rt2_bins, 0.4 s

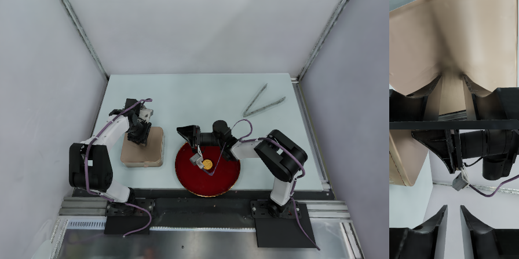R 282 94 175, 4 99 -9, -8 10 99, 18. L 279 279 81, 23 -8 -97, -26 -97 2, 30. Camera -169 6 959, 51 3 -86, 2 -100 -2

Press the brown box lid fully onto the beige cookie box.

0 128 128 129 129 127 128 201 128 128 139 128 127 128 166
